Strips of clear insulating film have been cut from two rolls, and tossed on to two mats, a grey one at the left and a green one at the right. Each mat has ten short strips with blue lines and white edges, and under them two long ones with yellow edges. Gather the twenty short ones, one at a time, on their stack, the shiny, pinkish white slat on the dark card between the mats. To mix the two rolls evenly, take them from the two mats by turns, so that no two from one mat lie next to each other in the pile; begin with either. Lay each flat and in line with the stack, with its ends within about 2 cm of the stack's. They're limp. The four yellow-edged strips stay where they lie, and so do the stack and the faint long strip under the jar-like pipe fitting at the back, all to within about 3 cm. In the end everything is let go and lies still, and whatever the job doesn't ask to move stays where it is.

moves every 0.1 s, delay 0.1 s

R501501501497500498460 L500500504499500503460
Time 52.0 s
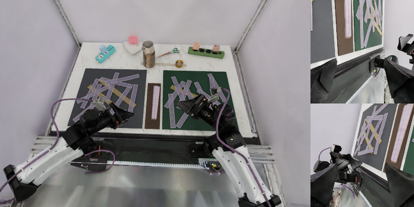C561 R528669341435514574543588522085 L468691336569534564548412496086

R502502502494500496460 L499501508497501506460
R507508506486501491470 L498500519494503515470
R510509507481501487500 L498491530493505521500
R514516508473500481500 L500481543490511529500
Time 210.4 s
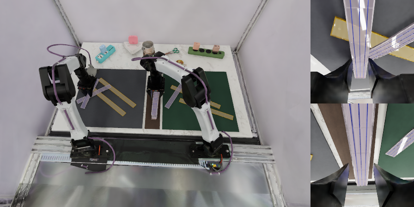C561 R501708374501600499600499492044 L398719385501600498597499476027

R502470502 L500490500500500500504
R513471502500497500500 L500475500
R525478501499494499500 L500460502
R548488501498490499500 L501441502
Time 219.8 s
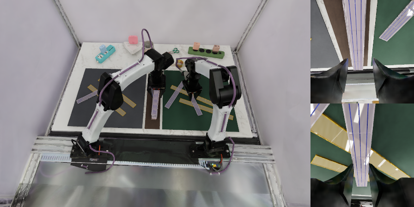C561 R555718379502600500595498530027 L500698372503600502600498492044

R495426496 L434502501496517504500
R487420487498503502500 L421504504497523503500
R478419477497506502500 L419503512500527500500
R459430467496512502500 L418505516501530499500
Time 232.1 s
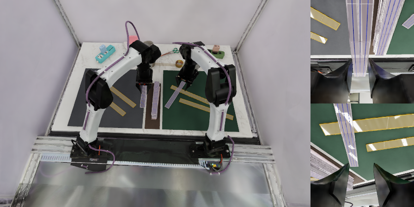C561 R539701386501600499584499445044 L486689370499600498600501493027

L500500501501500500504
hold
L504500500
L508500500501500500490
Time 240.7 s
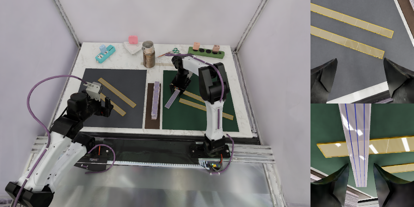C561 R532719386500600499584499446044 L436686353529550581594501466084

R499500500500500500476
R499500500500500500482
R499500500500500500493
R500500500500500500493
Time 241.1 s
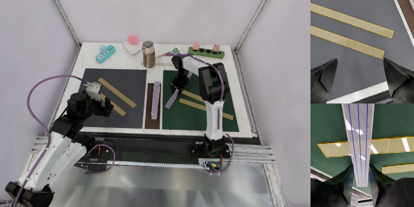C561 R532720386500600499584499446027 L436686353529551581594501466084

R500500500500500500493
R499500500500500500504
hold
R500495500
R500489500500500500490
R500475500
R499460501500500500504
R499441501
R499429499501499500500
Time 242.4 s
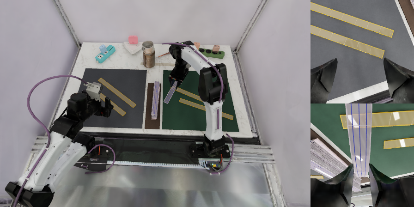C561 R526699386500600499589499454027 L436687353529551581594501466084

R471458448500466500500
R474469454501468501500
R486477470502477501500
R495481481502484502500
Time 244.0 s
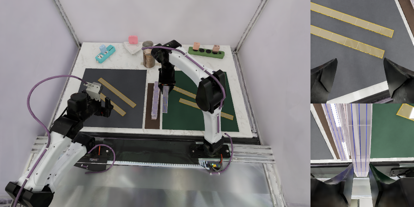C561 R514687369500600500600500493027 L436687353529551581594501466084

R500505501
R499505501
R499504501
R499503502
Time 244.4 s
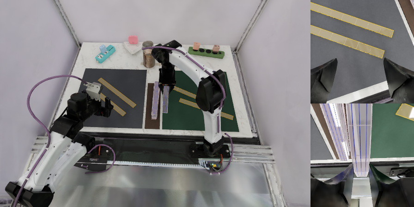C561 R514687368500600500600500493027 L436687353529551581594501466084

R499503502
R499503502
R499503502
R499502502
R499500502
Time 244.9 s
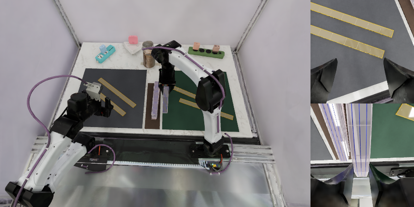C561 R514688368501600499600499493027 L436687353529551581594501466084

R499499501
R499499501
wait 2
R496499502
R492499503
R480500506
R469501509
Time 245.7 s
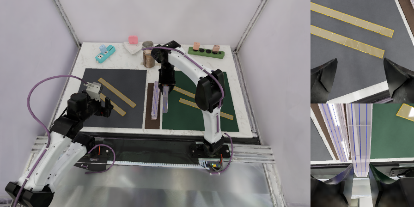C561 R513689370501600499600499493027 L436687353529551581594501466084

R463504509
R463508504
R474513500
R485516498
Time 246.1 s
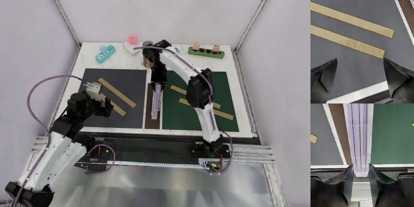C561 R502692374500600500600500494027 L436687353529551581594501466084

R494519497
R496522498
R496526498
R495523500
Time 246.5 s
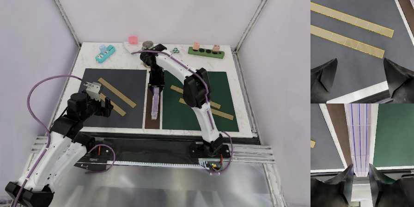C561 R502700372503600496600497493027 L436687353529551581594501466084

R494517502503500502500
R494512503503500502500
R494506502503500502500
R495503501503500502500
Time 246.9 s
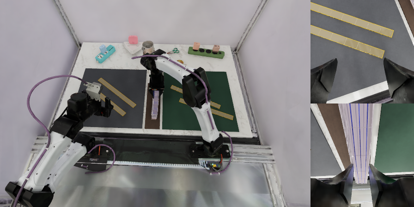C561 R501705373502600497600498493027 L436687353529551581594501466084

R496501500
R497499499
R497497499
R497497499
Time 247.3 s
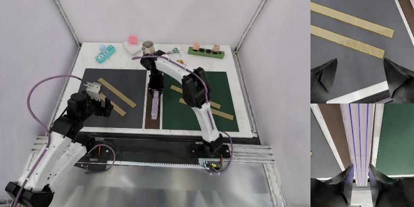C561 R501706373501600497600498492027 L436687353529551581594501466084

R498497499
R498496498
R498496498
R498496499
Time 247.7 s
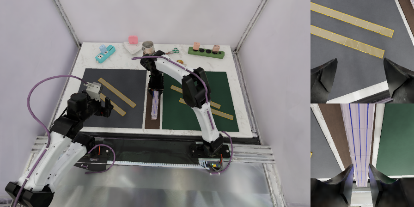C561 R501706373502600498600498492027 L436687353529551581594501466084

R498497499
R500497500
R501497501500500501490
R501497501
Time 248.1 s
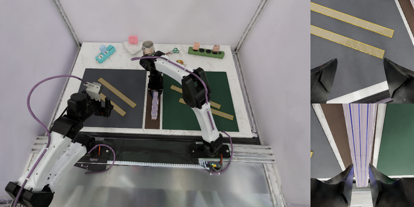C561 R500706373501600499600499493027 L436687353529551581594501466084

R501497501500500500504
R501498501
R501498501
R500498501500500500490
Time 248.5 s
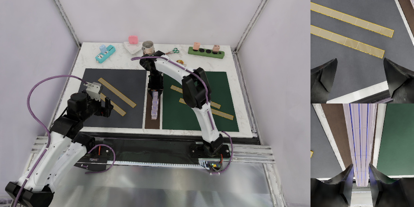C561 R500706373501600499600499493027 L436687353529551581594501466084

R500498501
R500498501500500501504
hold
R499498501
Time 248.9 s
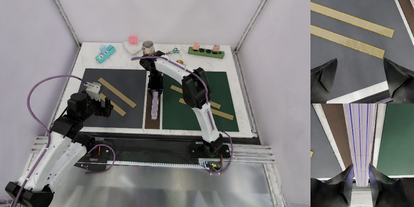C561 R500706373501600499600499493027 L436687353529551581594501466084

R498498500500499501490
R499498500
R499498500500500501504
R499498501
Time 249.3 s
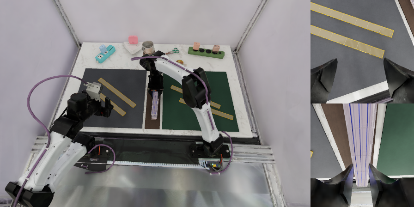C561 R500706373501600499600499493027 L436687353529551581594501466084

R498499500
R498499500500500500490
hold
R500500500500500500504
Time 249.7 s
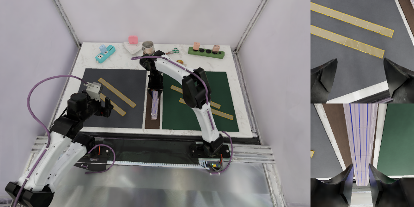C561 R500705373500600500600500493027 L436687353529551581594501466084

R501501499499500500540
R502502498499500499540
R501502498499500499540
R501502498499500499521
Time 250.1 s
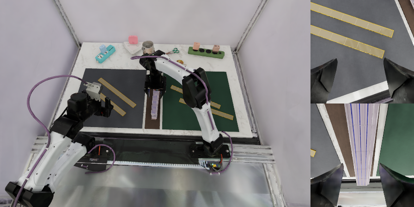C561 R500705373500600500600500493067 L436687353529551581594501466084

R502502499499500499517
R502502499499500499509
R501502499
R501502499
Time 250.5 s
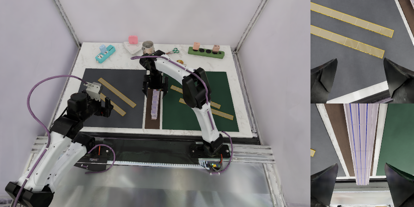C561 R500705373500600499600500493084 L436687353529551581594501466084

hold
R500497500
R500492500
R501477500501499500500
R502465500
R513457495507497502500
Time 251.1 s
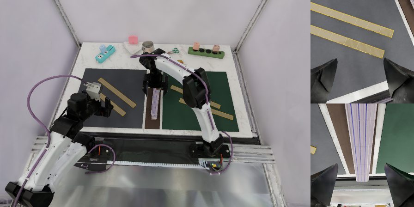C561 R500700373500600500600500493084 L436687353529551581594501466084

R525454490512495504500
R545464480522490506500
R556471480533486508500
R566485485545484510500
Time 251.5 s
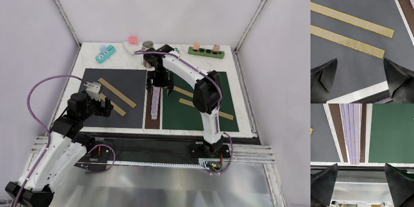C561 R512688363496599510600504500084 L436687353529551581594501466084

R567492494553482512500
R565498501558482510500
R562497505560482508500
R551494510555485505500
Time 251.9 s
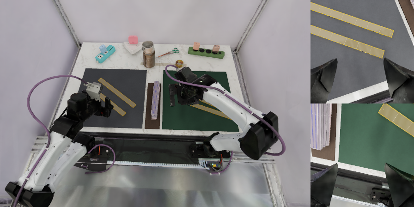C561 R537688350479583551597512520084 L436687353529551581594501466084

R544492511549488502500
R527491514536490500500
R514495512525491498500
R501498512513491497500
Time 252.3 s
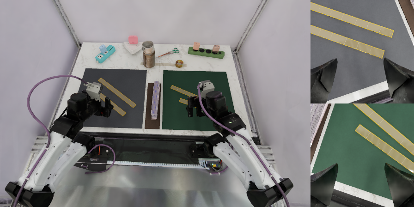C561 R551687350475555580596504528084 L436687353529551581594501466084

R495498511508493498500
R493497511505495499500
R494497511505497500500
R494498511504498501500
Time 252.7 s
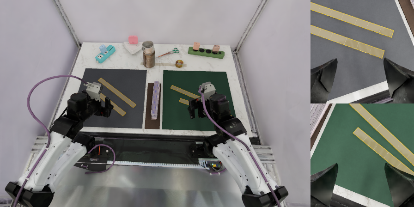C561 R551686350472553580595500533084 L436687353529551581594501466084

R494498511504498501500
R495498510503498501500
R496497508503499501500
R498496506503500501500
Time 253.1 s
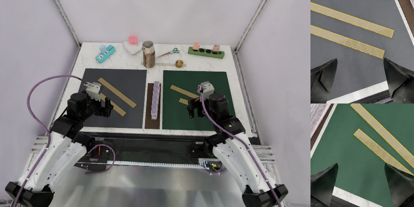C561 R550687351470552580594500535084 L436687353529551581594501466084

R499496504503500501500
R500497502
hold
hold
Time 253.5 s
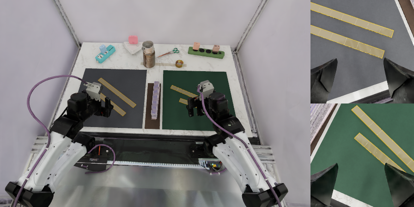C561 R550686353470550581594500535084 L436687353529551581594501466084

hold
hold
hold
hold
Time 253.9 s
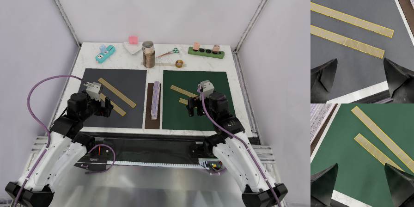C561 R550686353470549581594500535084 L436687353529551581594501466084

hold
hold
hold
hold
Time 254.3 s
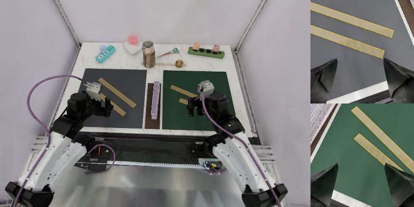C561 R550686353470549582594500535084 L436687353529551581594501466084

hold
hold
hold
hold
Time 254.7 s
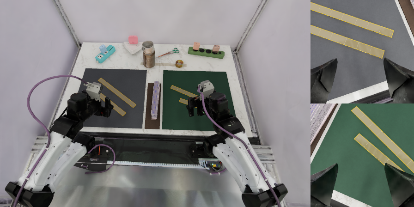C561 R550686353470549582594500535084 L436687353529551581594501466084

done
